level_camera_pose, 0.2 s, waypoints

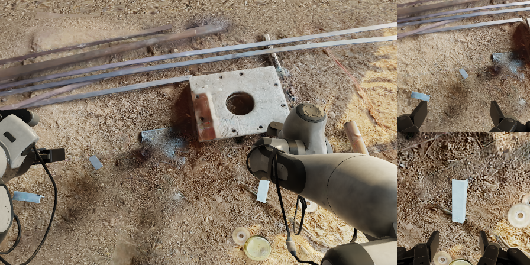R 240 983 390, -4 100 -5, 98 3 -20, 60. L -371 701 333, -3 87 49, 100 1 5, 89. Camera 1128, 0 87 49, 100 0 0
R560746347496600495598503480060 L407675333497587549600501505089

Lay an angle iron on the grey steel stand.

R557761350493598481596501473060
